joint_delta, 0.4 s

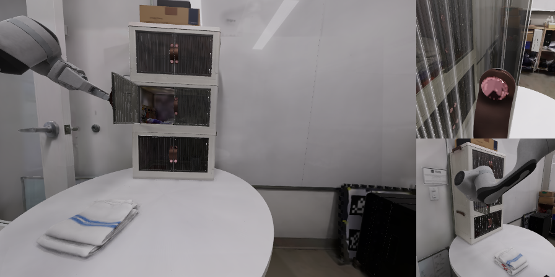R joints 24 40 2 -79 -61 98 164, 700 151 416, 27 -82 -50, -95 -31 1, 20. Camera 147 -249 332, 99 -2 -12, -1 -100 4

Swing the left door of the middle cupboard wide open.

R505500501505501494502548
